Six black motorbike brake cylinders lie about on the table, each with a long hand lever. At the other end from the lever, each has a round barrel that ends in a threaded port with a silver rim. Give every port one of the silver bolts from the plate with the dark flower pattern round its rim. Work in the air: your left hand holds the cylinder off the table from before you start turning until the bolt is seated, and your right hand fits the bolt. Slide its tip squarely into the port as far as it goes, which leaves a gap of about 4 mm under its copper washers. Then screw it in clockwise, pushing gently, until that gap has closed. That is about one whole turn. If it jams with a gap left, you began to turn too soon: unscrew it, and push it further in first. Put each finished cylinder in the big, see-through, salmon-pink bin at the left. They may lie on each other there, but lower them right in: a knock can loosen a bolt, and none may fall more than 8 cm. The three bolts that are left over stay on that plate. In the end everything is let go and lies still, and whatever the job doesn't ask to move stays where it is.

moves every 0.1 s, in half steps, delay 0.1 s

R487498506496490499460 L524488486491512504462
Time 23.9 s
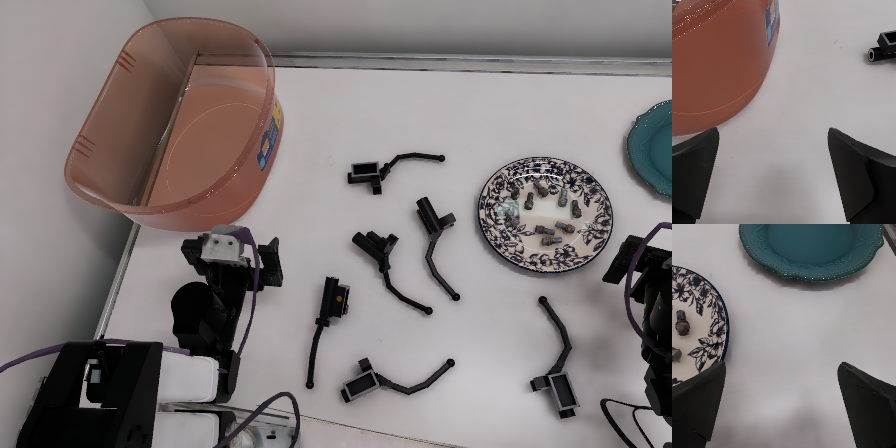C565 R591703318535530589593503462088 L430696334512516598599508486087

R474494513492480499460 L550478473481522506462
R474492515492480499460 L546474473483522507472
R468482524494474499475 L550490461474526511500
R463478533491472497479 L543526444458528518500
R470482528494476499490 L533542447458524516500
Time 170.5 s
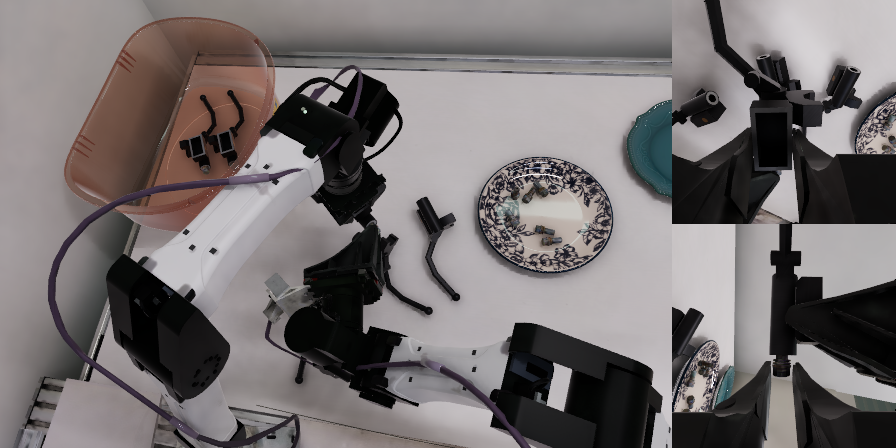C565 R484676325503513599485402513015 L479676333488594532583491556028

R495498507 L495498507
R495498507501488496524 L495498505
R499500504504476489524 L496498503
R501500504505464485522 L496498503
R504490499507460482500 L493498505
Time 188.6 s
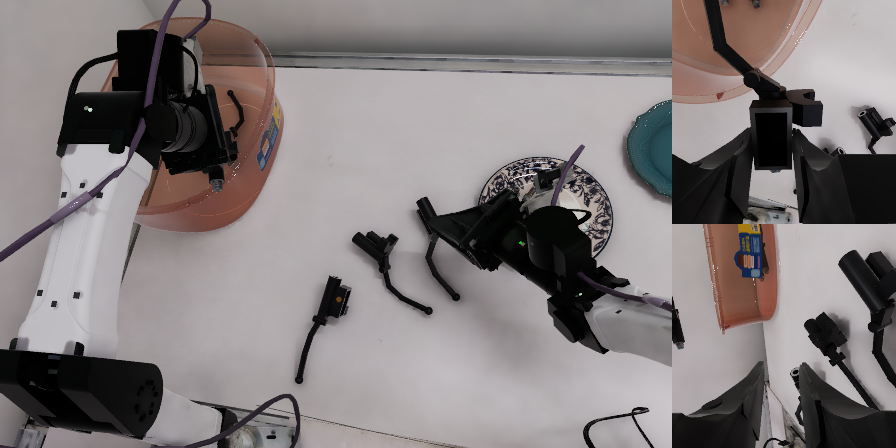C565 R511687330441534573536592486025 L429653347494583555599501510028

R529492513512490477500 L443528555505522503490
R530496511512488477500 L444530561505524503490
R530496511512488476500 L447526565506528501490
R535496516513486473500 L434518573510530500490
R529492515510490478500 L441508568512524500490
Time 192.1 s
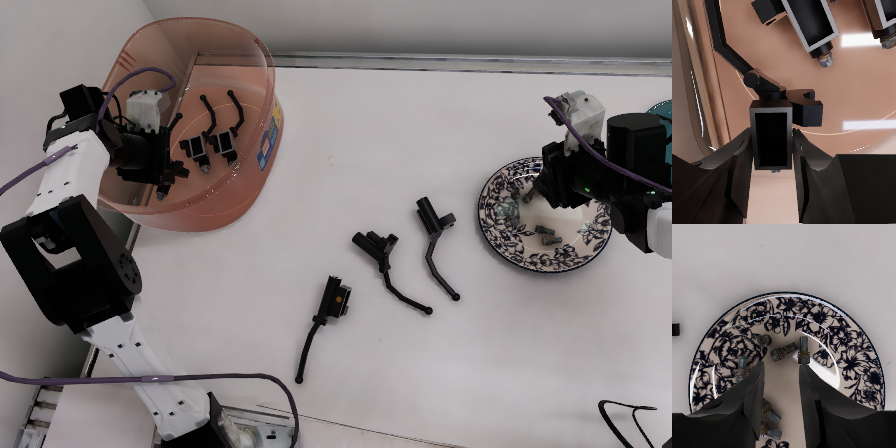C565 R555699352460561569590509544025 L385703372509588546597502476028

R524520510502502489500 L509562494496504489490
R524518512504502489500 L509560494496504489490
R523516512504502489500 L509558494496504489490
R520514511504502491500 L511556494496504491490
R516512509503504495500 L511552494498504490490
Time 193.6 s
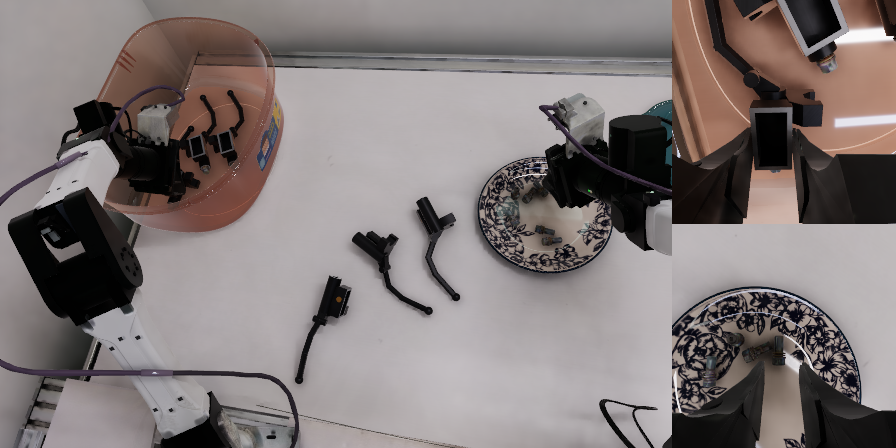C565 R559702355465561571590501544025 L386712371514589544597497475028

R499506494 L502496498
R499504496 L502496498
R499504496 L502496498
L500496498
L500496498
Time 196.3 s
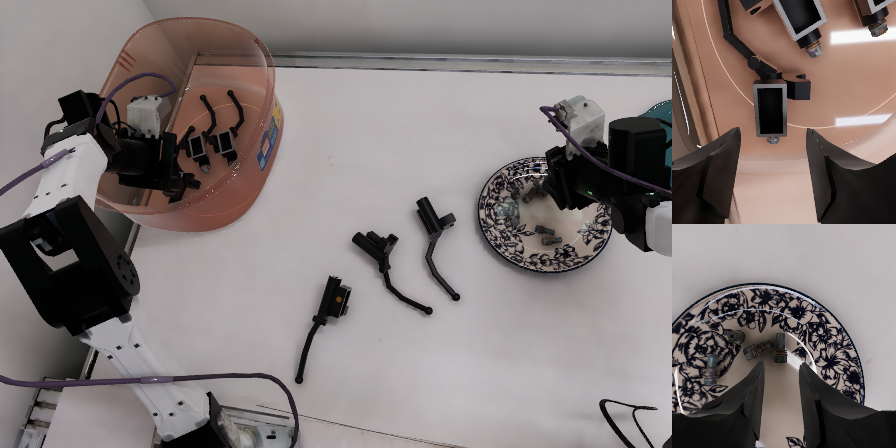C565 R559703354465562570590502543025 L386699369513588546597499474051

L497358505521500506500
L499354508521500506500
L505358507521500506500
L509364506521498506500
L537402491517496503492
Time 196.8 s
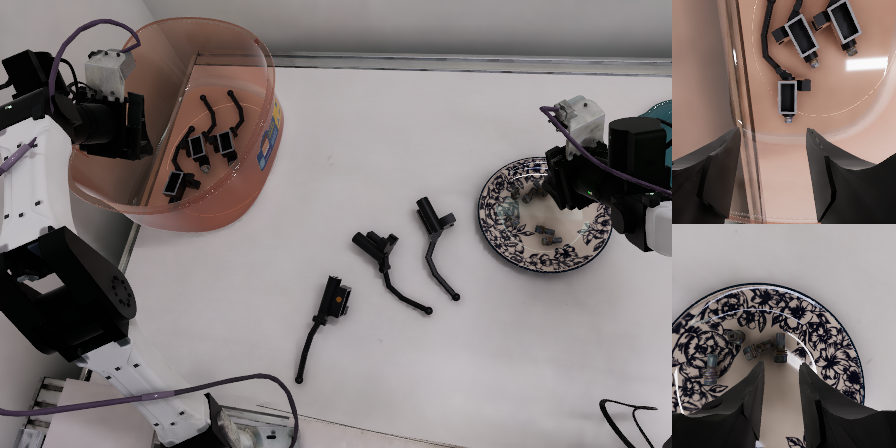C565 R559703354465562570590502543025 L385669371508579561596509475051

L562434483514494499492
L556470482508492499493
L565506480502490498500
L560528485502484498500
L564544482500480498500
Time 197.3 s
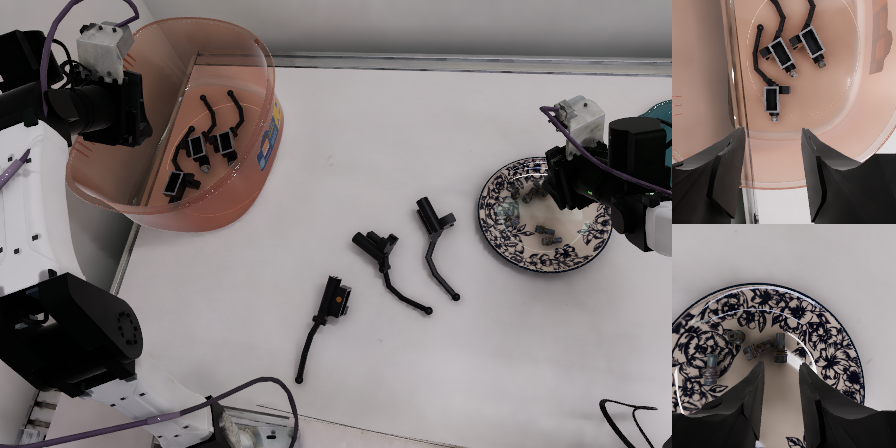C565 R559703354465562570590502543025 L398657366508575566596511475043

L547534489502482500500
L548520495508482501500
L550516497510480500500
L559526487508478501500
L548522493506480501500
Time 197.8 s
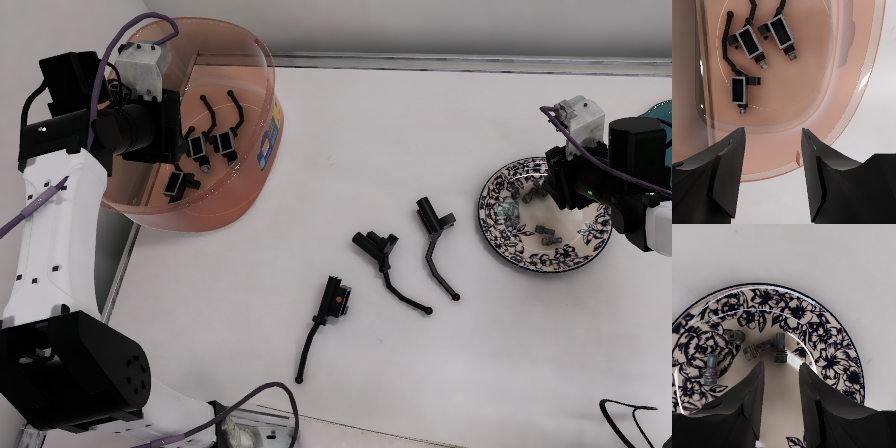C565 R559703354465562570590502543025 L411661359505575566598510481043

L552522497508480501500
L552524495508478499500
L561532487508476499500
L545526492506478499500
L552522493508480501500
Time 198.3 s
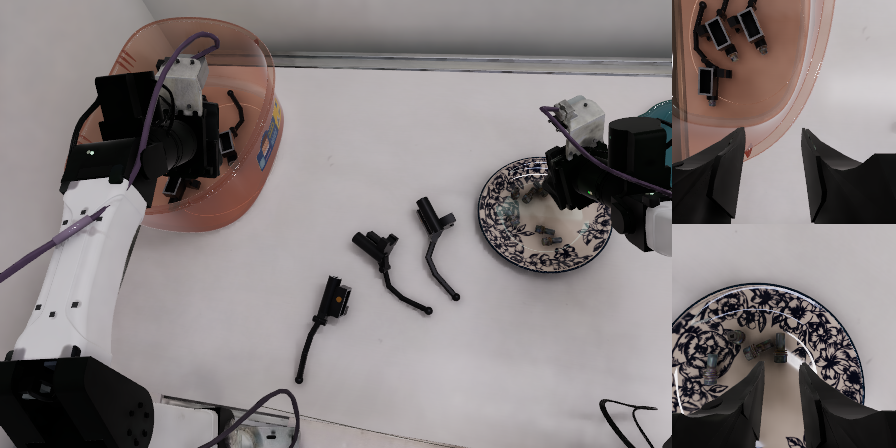C565 R559703354465562570590502543025 L426663353504573568598509484043

L552522495508478501500
L560530485508476501500
L549528491506478501500
L552528493508476499500
L550528495508474499500
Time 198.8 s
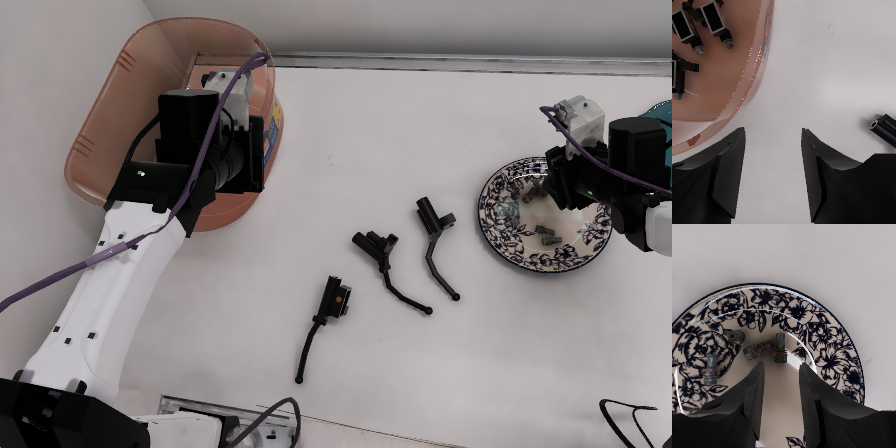C565 R559703354465562570590502543025 L439665348502571570599509487043

L561534491508472501500
L550530493508476501500
L551534499510474500500
L549540503510470500500
L560546503510468500500
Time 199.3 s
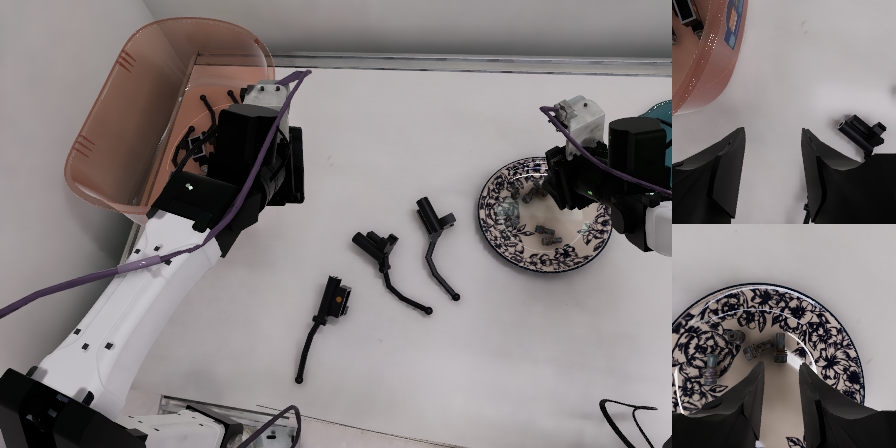C565 R559703354465562570590502543025 L452667344498569572600508496043

L550546507508472501500
L551556511506472501500
L549560513509468503500
L561562513511466502500
L555554512511472502500
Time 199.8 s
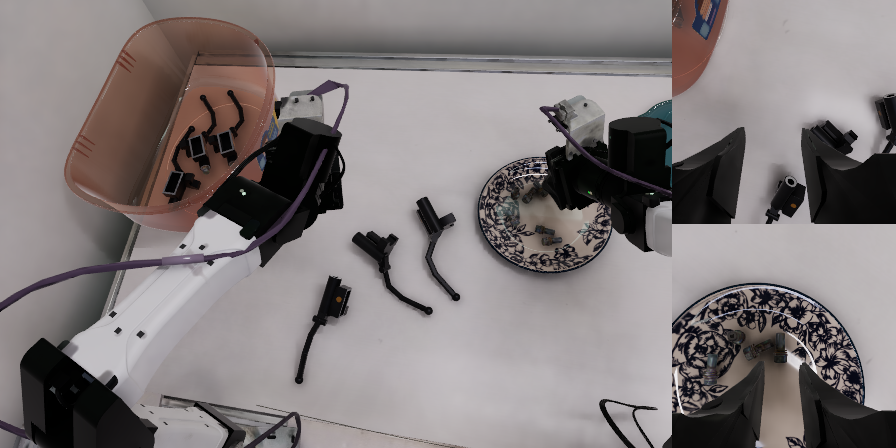C565 R559703354465562570590502543025 L465674341492568573600507504043

L555544514514472499500
L558532520518470499500
L569532524520468498500
L561530523518472499500
L560534516516472499500
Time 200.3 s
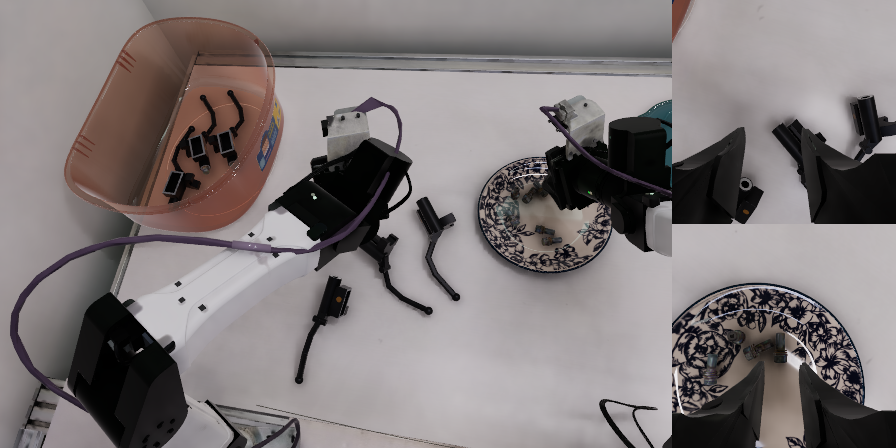C565 R559703354465562570590502543025 L480682340488566574599505512043

L555536512516470501500
L564538515517468503500
L549540511513472506500
L549546503513474506500
L543544502513472506500
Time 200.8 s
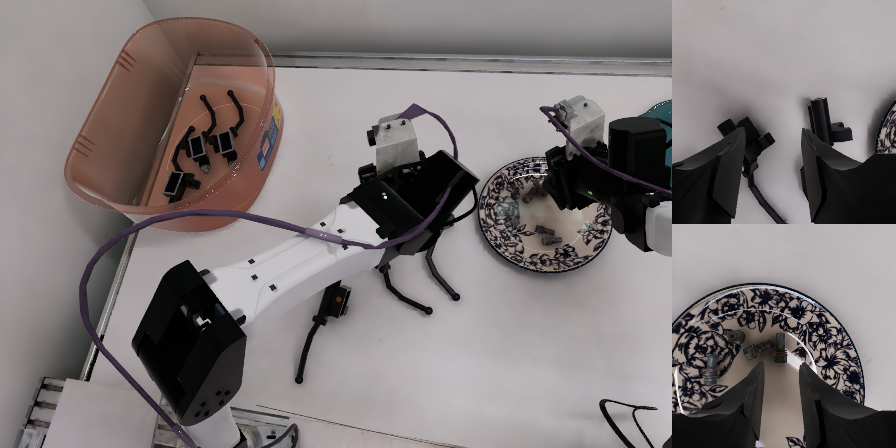C565 R559703354465562570590502543025 L495687339483564575598501521043

L546542508516472507500
L542542509514474508500
L526548508512478510500
L512546510510480510500
L504542513512484512500
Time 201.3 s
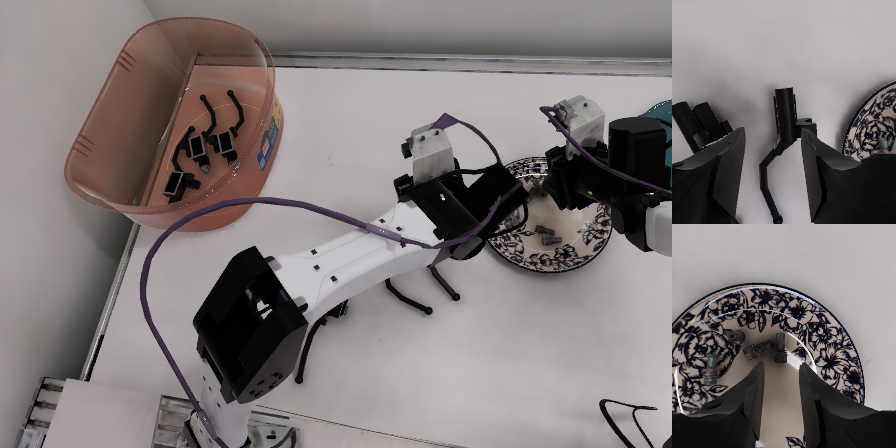C565 R559703354465562570590502543025 L506693339478562575595498530043

L499538516512484512500
L499536514510488512500
L499532514510488512500
L498530513510490512500
L498532513510490512500
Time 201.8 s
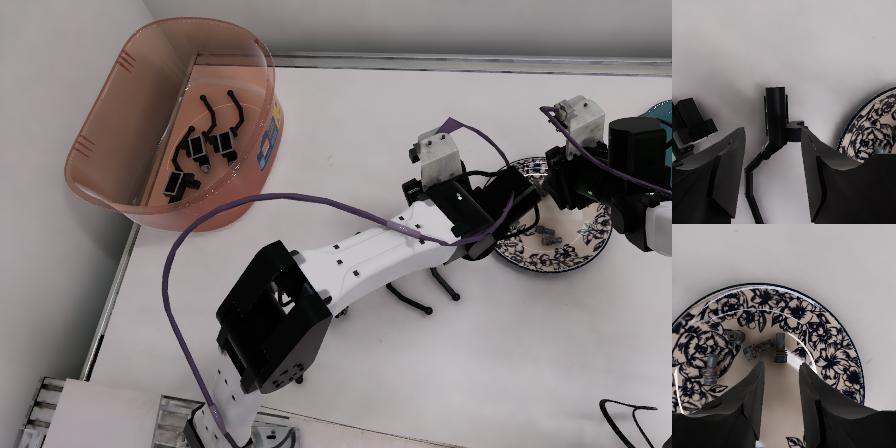C565 R559703354465562570590502543025 L508696340475562575594497534043

L498534511510490512500
L496530511511492514500
L494526509511492514500
L489520508509494515500
L487518508508494513500
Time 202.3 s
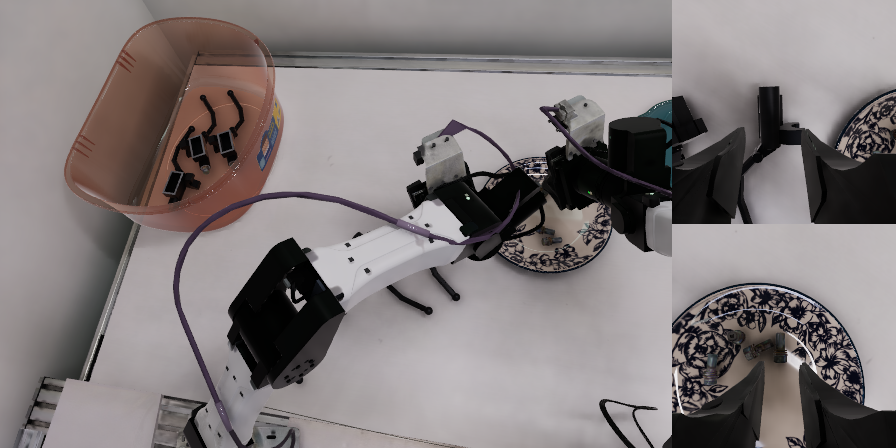C565 R559703354465562570590502543025 L509698341473561575593497536043

L487518508508494513500
L489518508509494515500
L489516508508496513500
L491510506508496511500
L491500504505498505500
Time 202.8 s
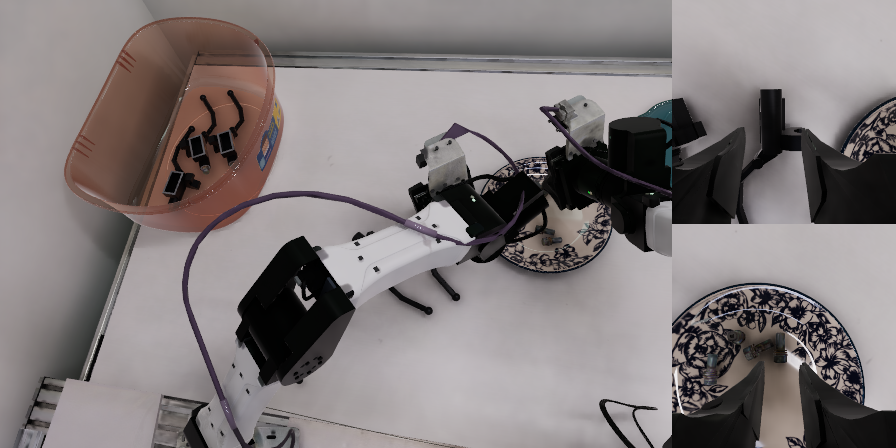C565 R559703354465562570590502543025 L508701341470559575593500537043

L494496503
L496498501
hold
hold
hold
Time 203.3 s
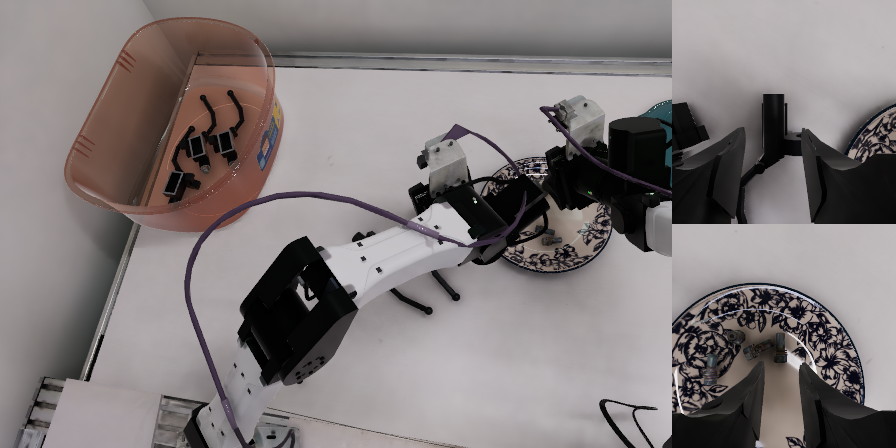C565 R559703354465562571590502543025 L508700342468556576592501538043

R497514505 L495514507
R495528507 L491526516500500500500
R493540507 L490536522
R491542506500502500500 L486542525
R491528506 L486538523
R491518508 L486538523
R490512510 L489536518
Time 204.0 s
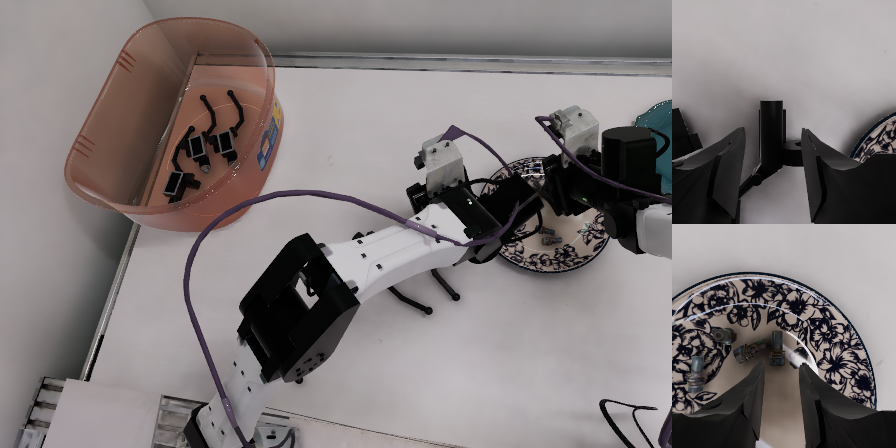C565 R560710355466563570591501542025 L507703345469555577592499538043

R489516506 L491536518
R488514502 L490534514
R488514500 L488534514
R488512500 L488534512
R488514500 L486536515
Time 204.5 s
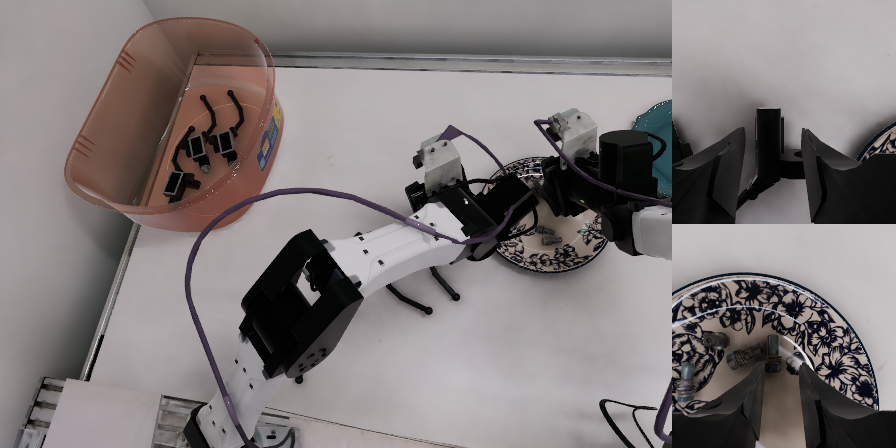C565 R560712356467562571591500542025 L507706346469555578592499538043

R487514498 L486536513
R487510498 L488532510
R488504500 L491526508
R488502500 L493522505
R487502498498500502495 L493522505
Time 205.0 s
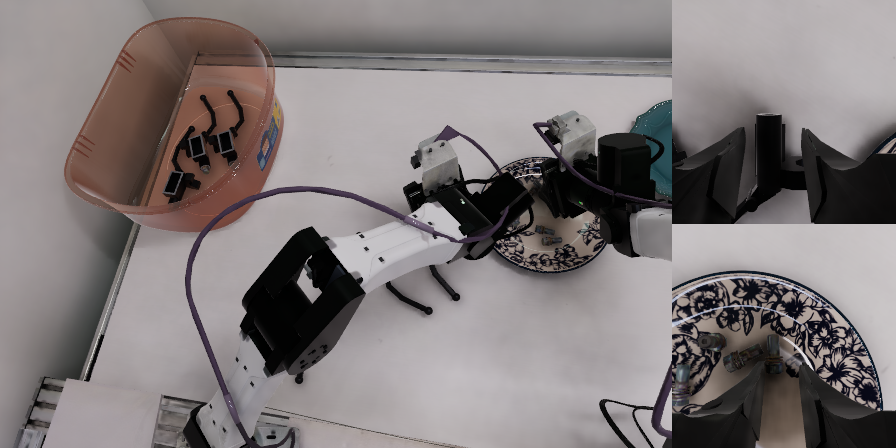C565 R560714356467562571591500542025 L506708347469555578592499538043

R487504498 L492522503
R489502498 L492520503
R492502499 L494516501
R496500501 L500508500
L504504497
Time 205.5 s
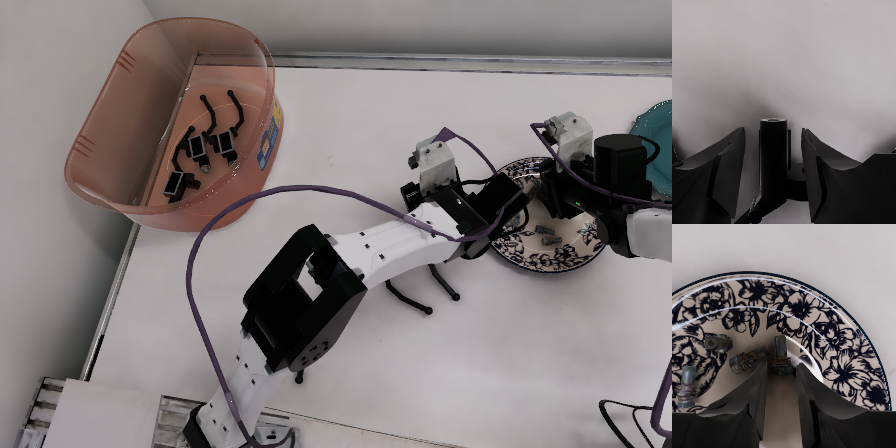C565 R558714355466562571591502542021 L504710348468555577592501538043

L506502497
L504500497
hold
hold
hold
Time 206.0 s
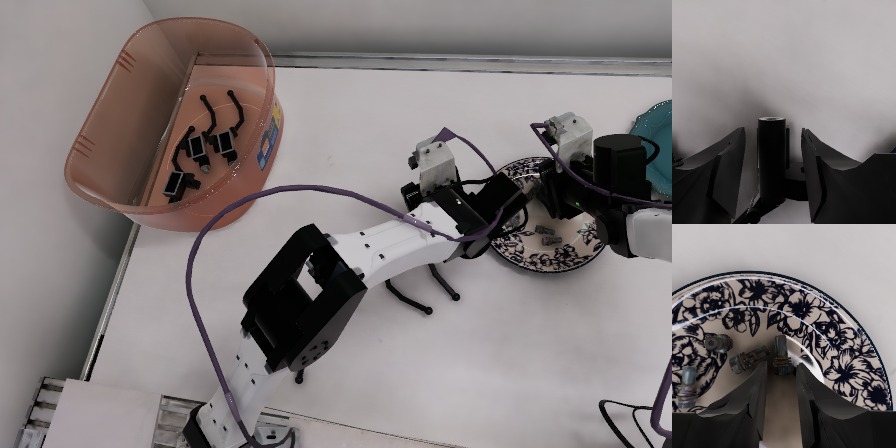C565 R558714355466562571591502542021 L505710348469556577593500538043

R498498500502500500479 L500498500502498500460
R500498500502500500479 L502498500502498500460
R500498500502500500485 L500498500502500500469
R500498500500500500486 L502498500502500498478
R500498500500500500486 L502498498502500500478
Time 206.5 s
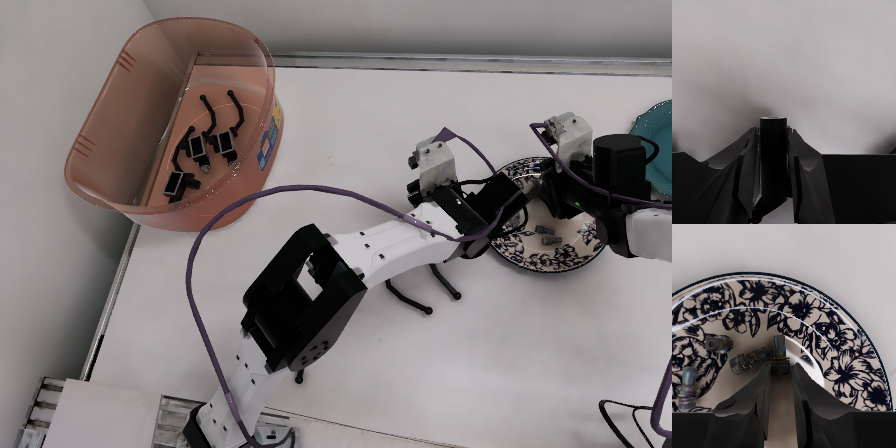C565 R558714355466562571591502542015 L505710348468556577593500538022

L502498498502500500478
R500472500 L507474484
R498442500 L513450469
R489424496505494495490 L509432460500504500490
R481404495511488492490 L504414455502510500490
R462404495524478487490 L491402461504524497490
R451418489529470482490 L473396472505536495490
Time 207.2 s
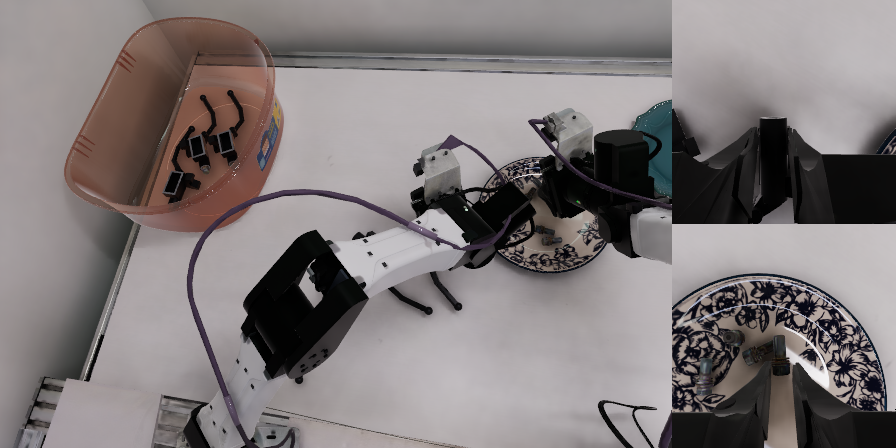C565 R556706354465561571590499545015 L505707341470557577594504534022

R444436482533464478490 L465402484505546495490
R442452474534462474490 L471408499509552492490
R444454473538462473490 L477418508510556490490
R443446480542462472490 L479424508511560492490
R444438484546462473490 L483428507511564492490
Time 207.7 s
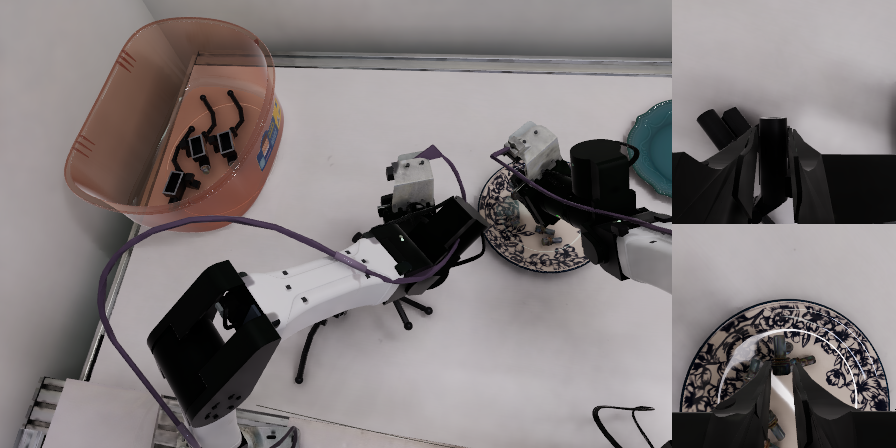C565 R544701348456555571576481562015 L492698335490559580600507507022

R445434486546462473490 L487430506510564490490
R444434484546462473490 L485438505512566490490
R444438484546462473490 L484448501513566492490
R444440482546462473490 L486454499513568492490
R443442480546462473490 L491454497513568492490
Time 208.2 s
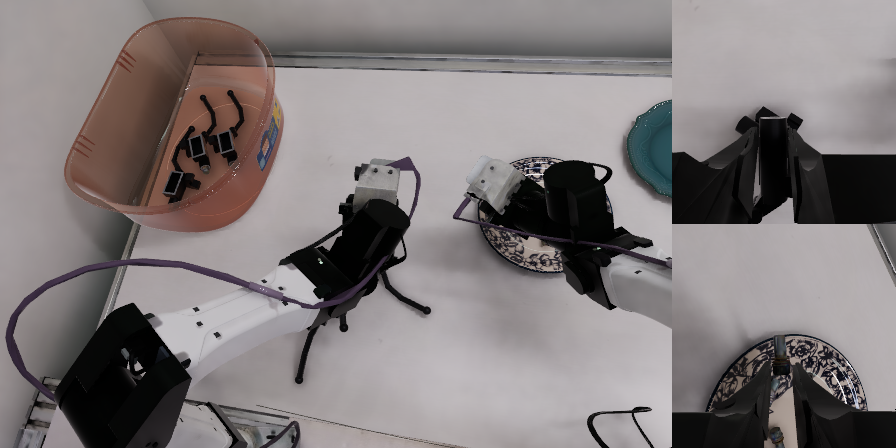C565 R531693344446547570554456572015 L481695332517561577596506474022

R445442479544462474490 L502446502514570489490
R443440480544462476490 L509442503514570489490
R443440480544462476490 L521438502516572489490
R443442476544460476490 L526438499516572489490
R442444474544460476490 L528440497514574489490
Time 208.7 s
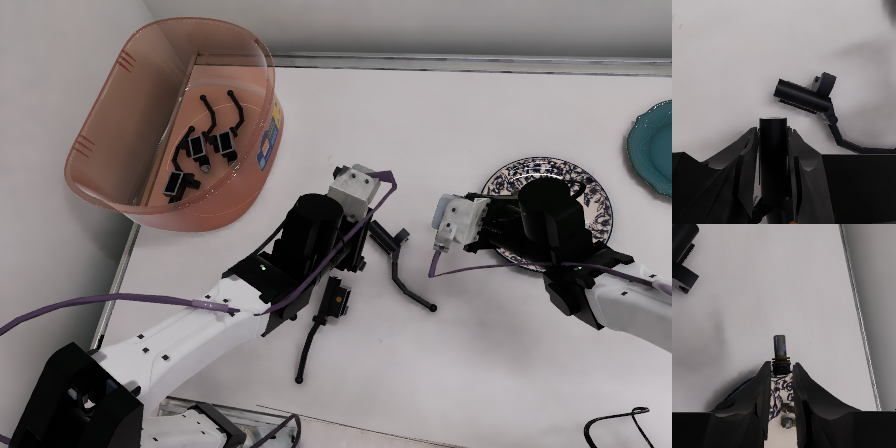C565 R519687340436541565529435570015 L475692332541562567583505445022

R440444474544460476490 L527442493513574492490
R438444473544458476490 L525442491511574492490
R436442471542458476490 L527432493513574492490
R434438471543456478490 L530420499516574489490
R432432474543456478490 L529418501516574489490
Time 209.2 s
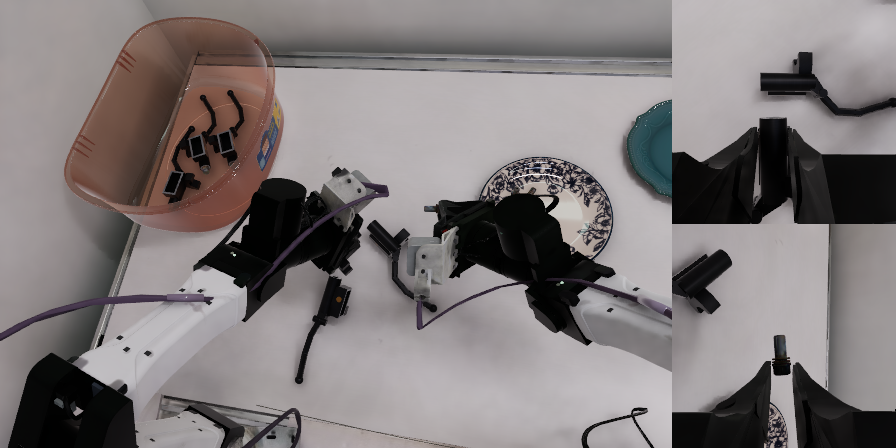C565 R508683334429540558502419559015 L474690331562563548559503419022

R448436483534466486490 L528434499514558489490
R451442487528472489490 L523446494510556490490
R455452488523476492490 L521450490510552490490
R451456489521478492490 L520446496510550490490
R462460493515482495490 L519446503512538488490
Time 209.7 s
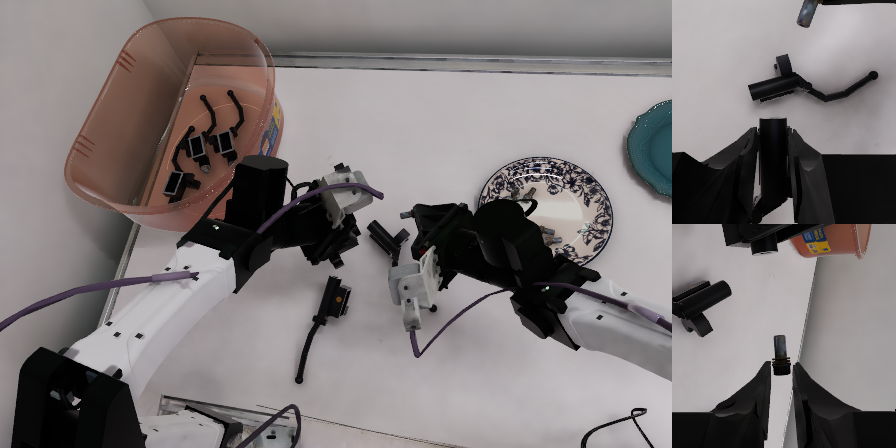C565 R500678331424539552487412546015 L475686331571563531537503407022

R467470496512488498490 L520446500510534488490
R473482499506492499490 L520450498508532488490
R471488499504494499490 L518450501508530488490
R470488501504494499490 L517450505510528486490
R472486505504496499490 L514452501510526486490
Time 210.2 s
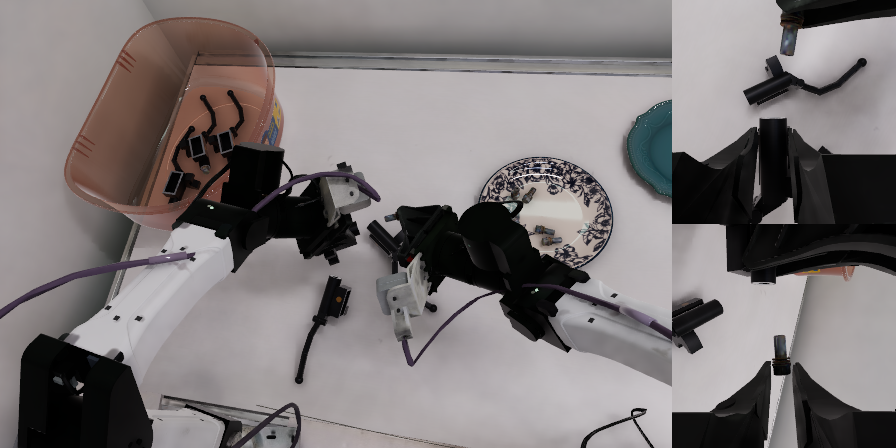C565 R494676329421538549483411542015 L475684330575563520522504403022

R472484505506498499490 L514452501508526486490
R475484507506498499490 L517450503508526486490
R481486507 L519450505508522486490
R489486508 L519454505507516484490
R494484509 L517456503507512484490
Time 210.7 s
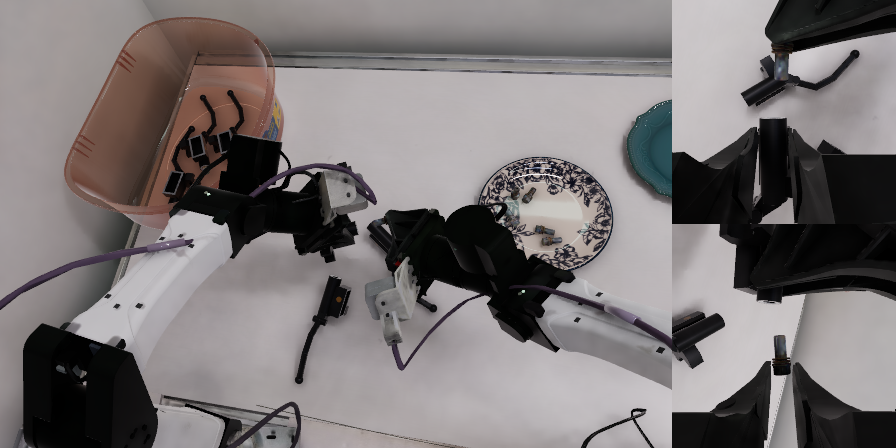C565 R491676329421538548482411541015 L475684330576564513514504401022

R494482509 L517456505507510484490
R494480509 L518456507507510484490
R494482509 L516458507508508486490
R493484507 L513468506506508489490
R497494505 L510482498503506491490
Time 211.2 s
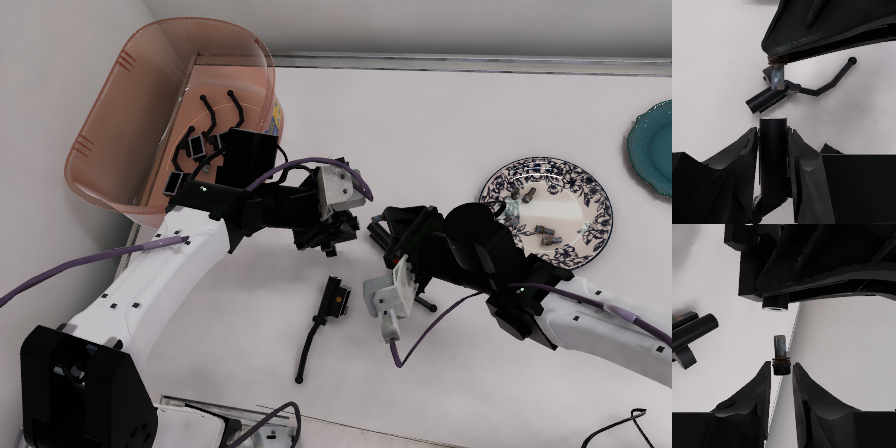C565 R490674330420537548482410539015 L476680331579560513511506401022

L506492497
R502506500 L502498498
R502504498
hold
hold
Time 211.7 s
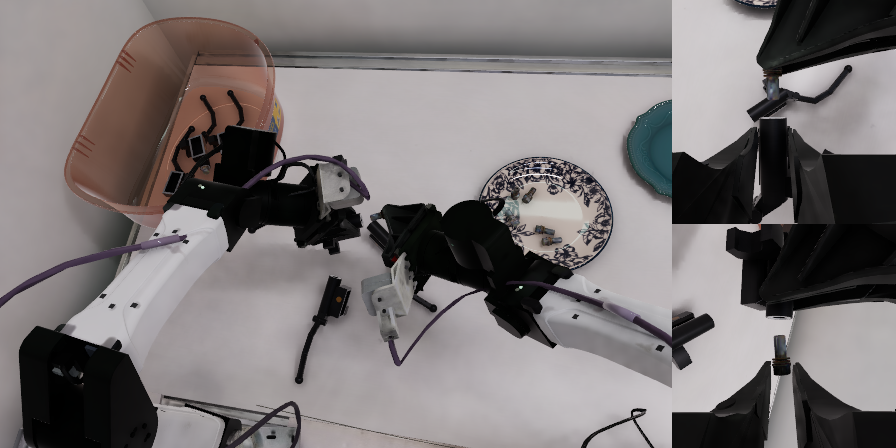C565 R490674330421537548482410539015 L478678331581557511509506401022

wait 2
R495500497 L504502497
R492502491500498502490 L509502492500502502490
R490502490 L511502492
R490502490500496502490 L512502490500504502490
R492502491 L514502489
R493504493 L514502489
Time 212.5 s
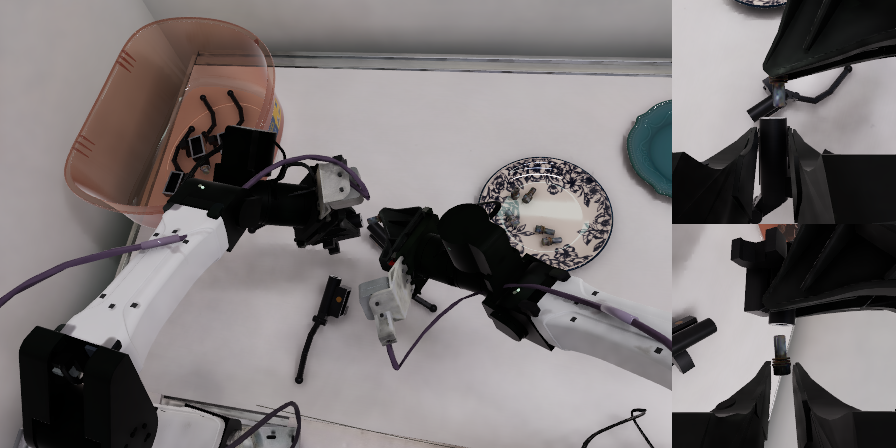C565 R489674329420537547481410539015 L478678331581557511509506401022

R493504493500496502490 L514502489500504502490
R495504495 L509502492
R497504496 L505502495
R497502496 L505502495
L505502495
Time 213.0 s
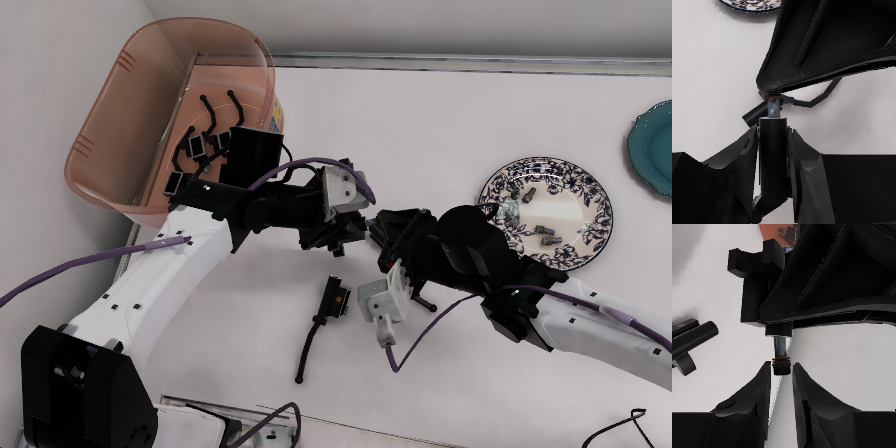C565 R488674328420537547481410539015 L480678330581557509507506400022

L505502495
L504502497
hold
hold
hold
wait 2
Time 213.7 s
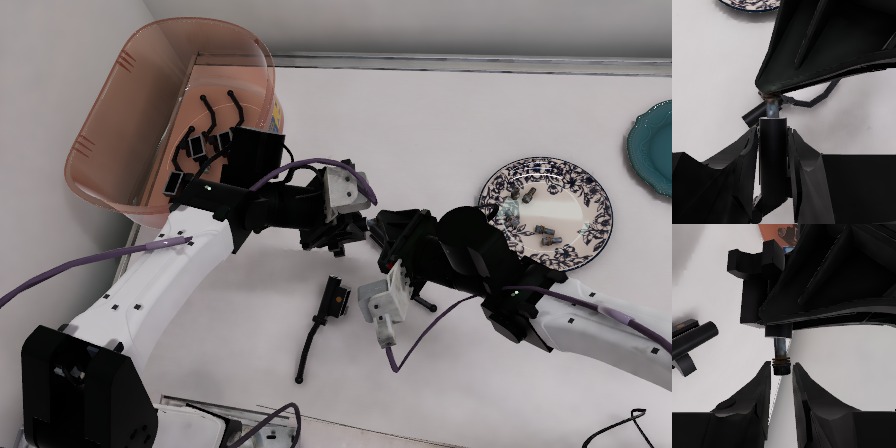C565 R488675328420537547481410538015 L480678329581558509506507400022

hold
hold
R497504496
R495510495
R493510495
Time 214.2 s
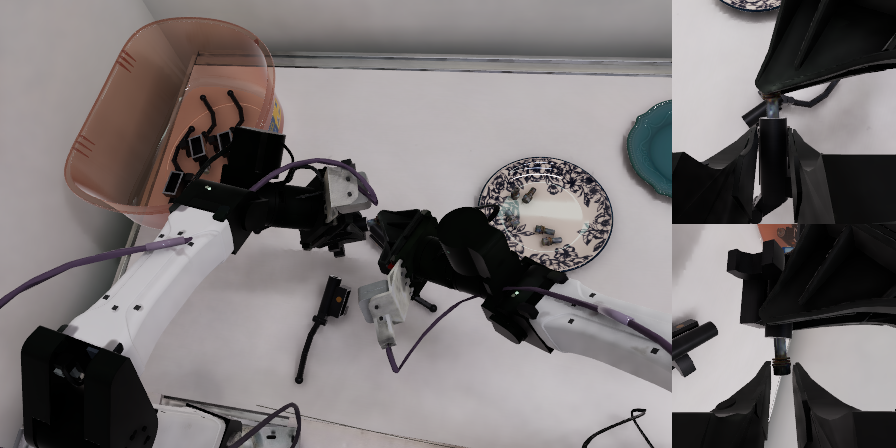C565 R488675328419536547482409538015 L480678329581558509507506400022

R491510496
R493506497
R493504497
R484498493496498501490 L506494499501502496490
R479494487496494501490 L510490500503504493490
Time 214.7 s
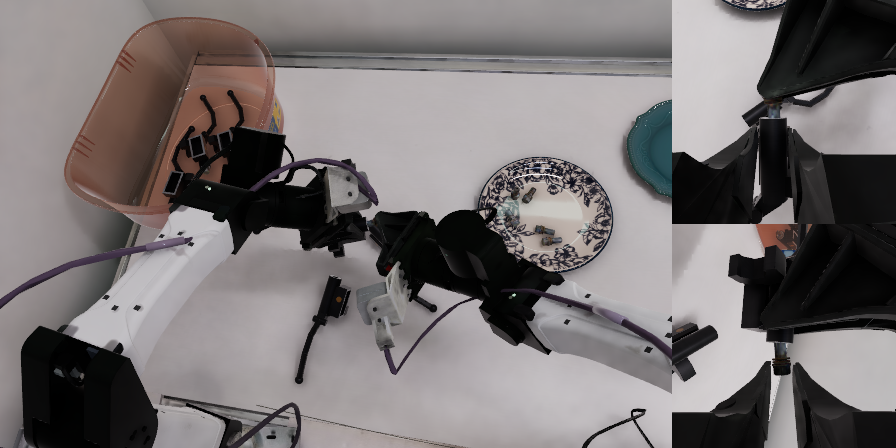C565 R487675328419535547482409537015 L480678329581558509507506400022

R477494488496492501490 L512490500503506493490
R471492485496490503490 L512488500505506493490
R466492482496490503490 L514486499504506491490
R462490480497488505490 L516484499504508491490
R457488477497486505490 L520482498506508489490
R453488476497484505490 L522480500506510489490
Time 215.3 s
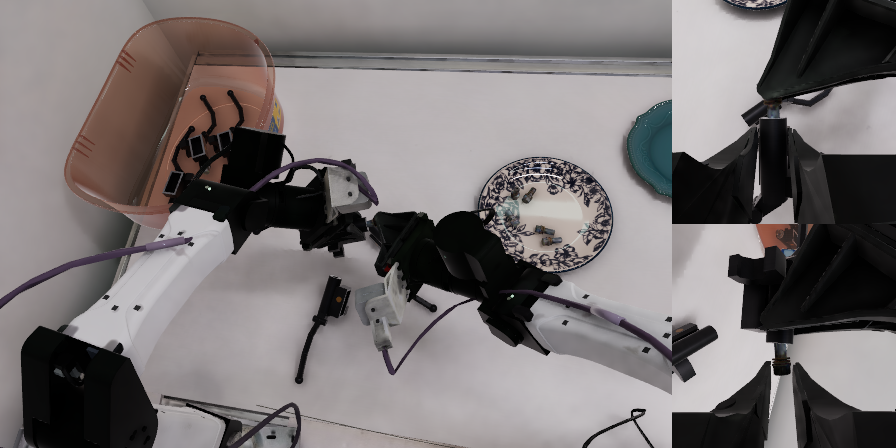C565 R487676328419535547482409537015 L479679329580559509507506400022

R453486476497484505490 L522478500508510486490
R461486477497486505490 L521478502508508486490
R464484478497486505490 L521478504508508486490
R464484478497486505490 L521478504508508486490
R464484478497486505490 L521478504508508486490
R465484478497486505490 L521478504508508486490
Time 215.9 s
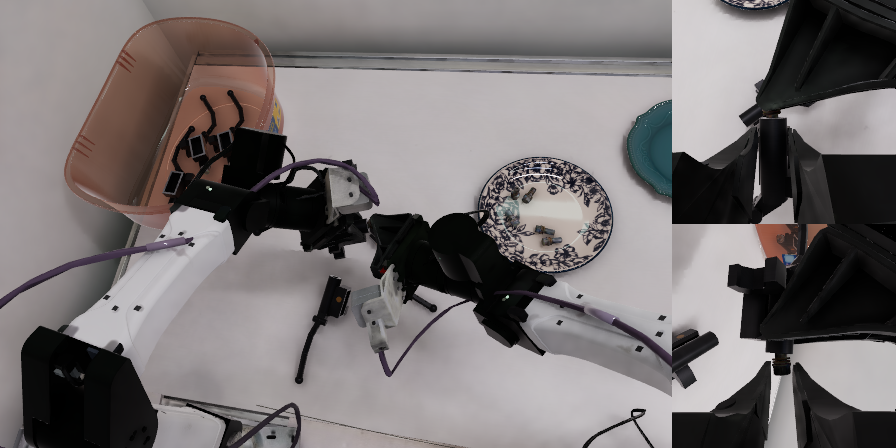C565 R485676328419535547481409537015 L480679329580559509507505400022

R465484478497488505490 L521478502508508488490
R467484477497488505490 L521478502508510488490
R467484477497488505490 L521478502508510488490
R467484477497486505490 L521478502508510488490
R467484477497486505490 L521478502508510488490
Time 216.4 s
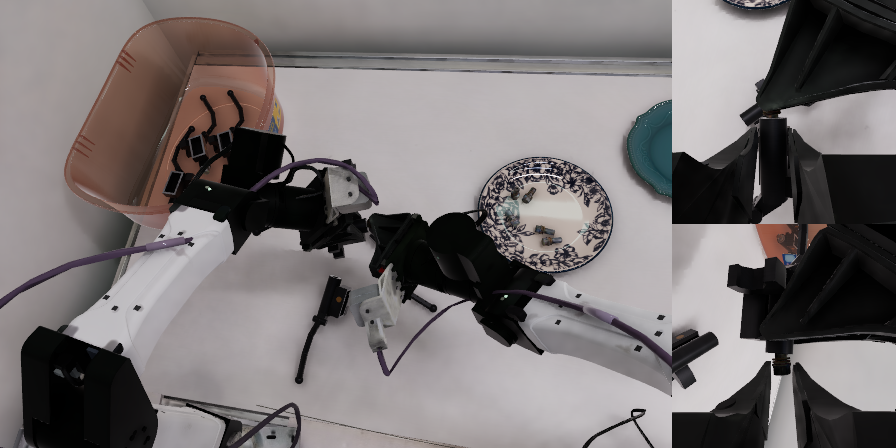C565 R485676328419536547481409537015 L480679329580559509507505400022

R479488485496492503524 L513486504506506491490
R487492494496496501524 L507492503503504495490
R494496499498500500522 L503496504504502497490
R513502514497508496500 L494504499498500500490
R522508522506500499500 L494504499
R522508522513488502500 L495504497
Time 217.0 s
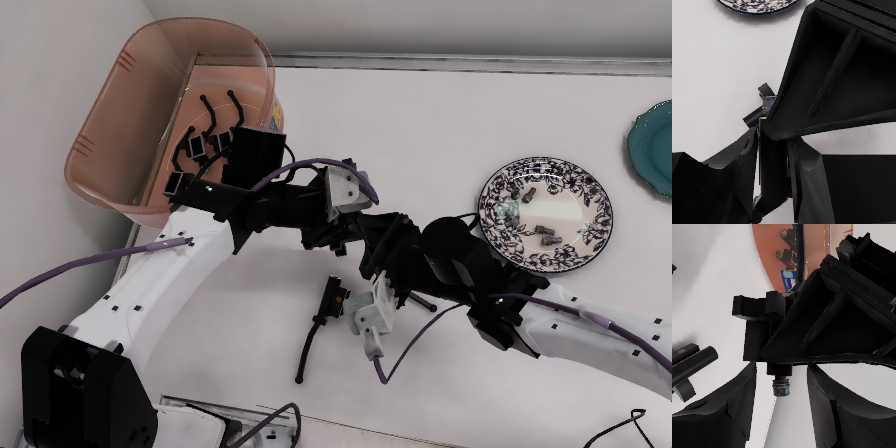C565 R482675325417535543481409536038 L480678330581557509507507400022

R522508522521478506500 L497504496
R523516516525470506500 L497504496
R523518512529466505500 L497504496
R518510509532462506500 L497504496
R517504505532462508500 L497504496
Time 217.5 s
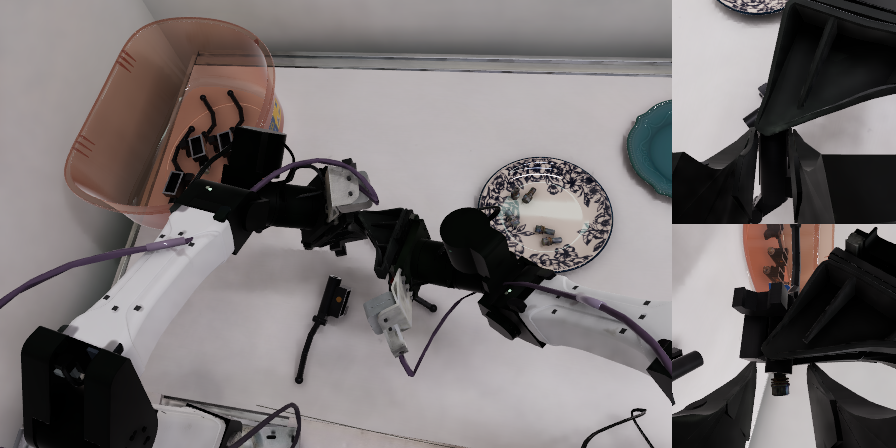C565 R482676327408525531481404520038 L480678330581557509507507400022

R517504503532460508500 L497504496
R518506501532460508500 L497504496
R518510501532460508500 L497504496
R519508503532462508500 L497504496
R517502503532462510500 L500502498
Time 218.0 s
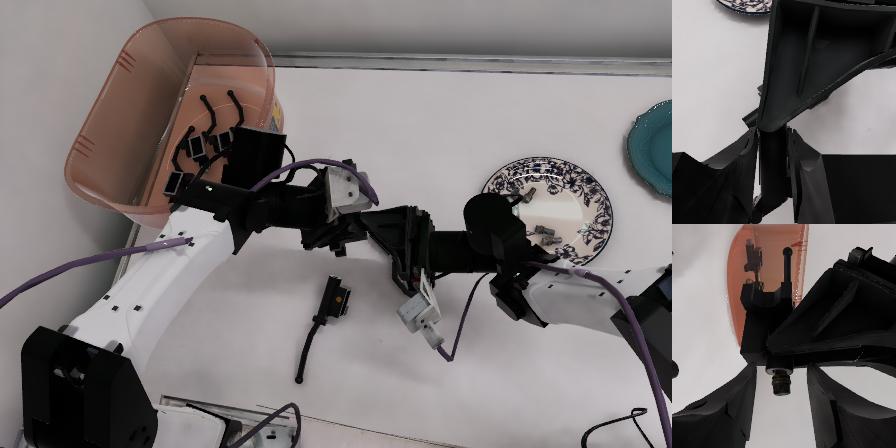C565 R483677326402515511485401499038 L480678329581558509506507400022

R516492507534462510500 L498502498
R516488509535462512500
R516490509526472508500
R516498509515484503500
R516502507506494499500
